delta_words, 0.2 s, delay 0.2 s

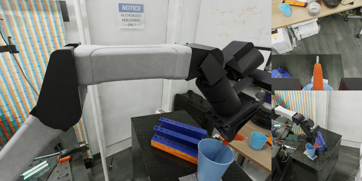R 239 278 296, 64 76 13, 20 0 -98, 15. Camera 458, -1 42 91, 100 2 0

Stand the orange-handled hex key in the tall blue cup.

R right 9 down 16 away 3 tipnear 1 tipleft 2 close 15
